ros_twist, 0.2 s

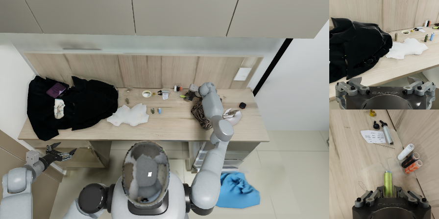R 790 -231 17, 45 37 -81, 88 -32 34, 24. L 298 460 200, 77 -28 -58, -35 -94 -1, 101. Camera -137 -37 1195, 56 -2 -83, -1 -100 2

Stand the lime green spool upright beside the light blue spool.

right_twist: {linear: {x: 0.000, y: 0.002, z: -0.007}, angular: {x: -0.01, y: -0.01, z: 0.00}}
right_gripper: {position: 0.012}
left_twist: {linear: {x: 0.000, y: 0.000, z: 0.000}, angular: {x: 0.00, y: 0.00, z: 0.00}}
left_gripper: {position: 0.101}
